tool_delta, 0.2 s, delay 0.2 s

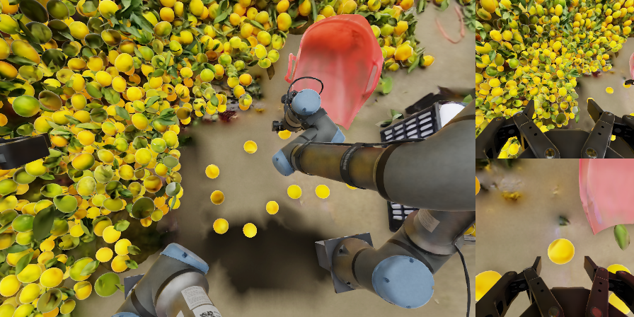R 280 894 319, 10 99 7, 99 -10 2, 73. L -303 351 94, -6 87 48, 99 0 13, 88. Camera 958, 8 97 21, 100 -8 0

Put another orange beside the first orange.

R500500528500500500501
